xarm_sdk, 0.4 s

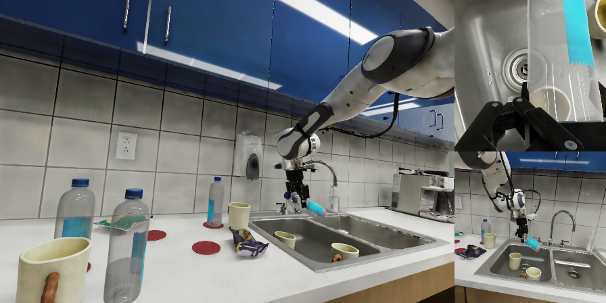R 667 -215 112, -4 -23 -97, -98 20 0, 67. Camera 32 441 271, 91 -40 6, -40 -91 8
arm.set_servo_cartesian([667.2, -215.3, 111.8, -179.8, -13.8, -101.4])
arm.set_gripper_position(651)

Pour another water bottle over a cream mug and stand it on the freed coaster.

arm.set_servo_cartesian([670.8, -193.0, 143.1, -180.0, 11.5, -100.4])
arm.set_gripper_position(262)
